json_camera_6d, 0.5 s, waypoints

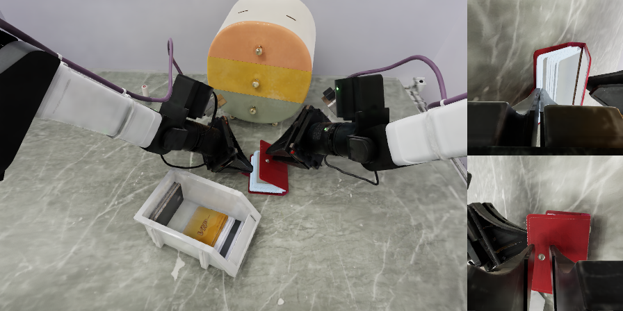R 86 -9 602, -55 -9 83, 69 52 51, 20. L 29 21 630, 70 18 69, 68 -47 -57, 0. Camera 501, 3 -66 -75
{"right": {"position": [0.086, -0.009, 0.602], "rotation": [0.476, -0.850, 0.225, 0.687, 0.519, 0.508], "gripper": 0.020}, "left": {"position": [0.029, 0.021, 0.630], "rotation": [-0.218, -0.866, 0.450, 0.676, -0.466, -0.571], "gripper": 0.000}}

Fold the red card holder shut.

{"right": {"position": [0.084, 0.007, 0.604], "rotation": [0.479, -0.839, 0.259, 0.687, 0.542, 0.484], "gripper": 0.020}, "left": {"position": [0.030, 0.029, 0.632], "rotation": [-0.214, -0.865, 0.454, 0.691, -0.462, -0.555], "gripper": 0.000}}
